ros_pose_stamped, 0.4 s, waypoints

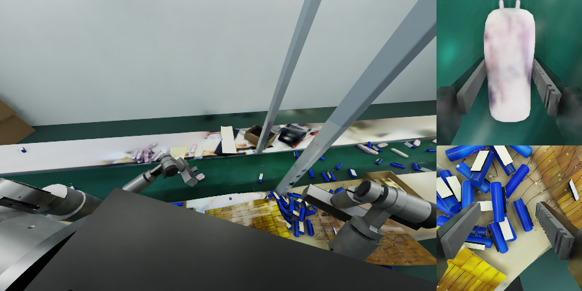R 411 -351 140, 20 -19 -96, -40 -91 10, 49. L 493 253 -3, 27 -25 -93, -68 -73 0, 39. Base. Head 14 46. Camera 142 17 716, 67 18 -72, 25 -97 0
right_pose: {position: {x: 0.4110, y: -0.3508, z: 0.1398}, orientation: {x: 0.970, y: -0.198, z: 0.117, w: 0.074}}
right_gripper: {position: 0.0489}
left_pose: {position: {x: 0.4931, y: 0.2528, z: -0.0032}, orientation: {x: 0.914, y: -0.358, z: 0.175, w: 0.071}}
left_gripper: {position: 0.0386}
base: {forward: 0.0000, left: 0.0000, turn_left: 0.000}
head: {pan: 0.249, tilt: 0.799}

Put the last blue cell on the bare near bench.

right_pose: {position: {x: 0.4128, y: -0.2414, z: 0.1256}, orientation: {x: 0.973, y: -0.111, z: 0.152, w: 0.132}}
right_gripper: {position: 0.0495}
left_pose: {position: {x: 0.4885, y: 0.2549, z: 0.0461}, orientation: {x: 0.914, y: -0.360, z: 0.176, w: 0.072}}
left_gripper: {position: 0.0000}
head: {pan: 0.250, tilt: 0.798}
